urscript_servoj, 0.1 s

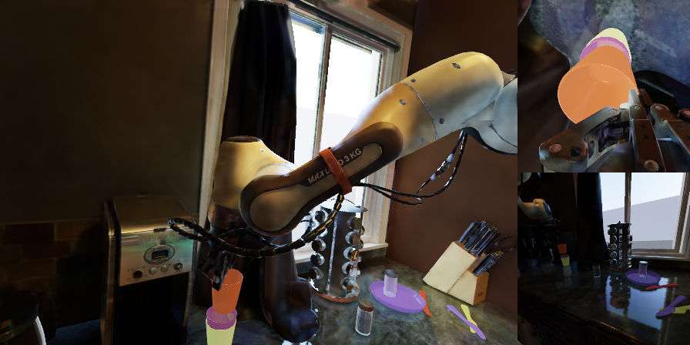R joints 20 18 17 -107 -21 135 19, 568 366 208, 26 -2 -97, -47 87 -14, 3. Camera 52 587 523, 86 -51 -9, -50 -86 8
servoj([0.3505, 0.3210, 0.2888, -1.8634, -0.3687, 2.3488, 0.3392])
rq_move(247)

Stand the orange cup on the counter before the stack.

servoj([0.3505, 0.2191, 0.3219, -2.0131, -0.3298, 2.3682, 0.3474])
rq_move(255)
